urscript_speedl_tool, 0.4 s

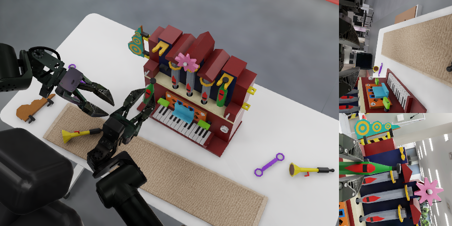R -63 958 603, 52 3 85, 83 22 -51, 24. L -184 1003 578, 81 48 -34, 33 11 94, 38. Camera 1204, 0 87 49, 100 0 0

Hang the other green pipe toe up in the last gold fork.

speedl(in_tool([0.004, -0.054, 0.121, -0.05, -0.06, -0.52]), a=5) # right
rq_move(221) # right
speedl(in_tool([0.208, 0.032, -0.147, -0.51, 0.61, -0.76]), a=5) # left
rq_move(137) # left
